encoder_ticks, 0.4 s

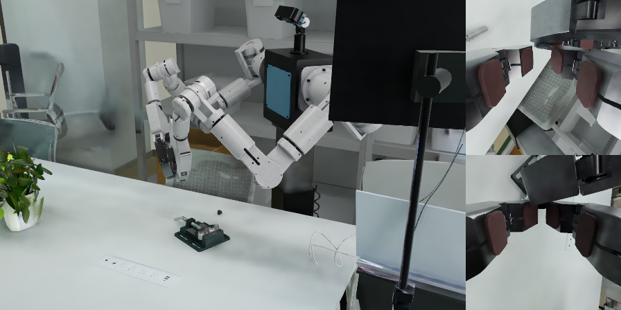R joints 154 -98 60 75 63 -96 81, 531 45 173, 0 71 -71, 45 63 63, 18. L joints -137 -90 116 -93 -66 106 -57, 498 39 184, -12 -67 -74, -1 -74 67, 36. Camera 903 1738 885, -32 -88 -34, -94 34 0
3797,939,2728,2896,2769,958,2972,18,492,1020,3370,989,1302,3258,1402,36

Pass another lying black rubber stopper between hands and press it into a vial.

3797,938,2728,2896,2769,958,2972,17,487,1020,3368,994,1301,3258,1404,30
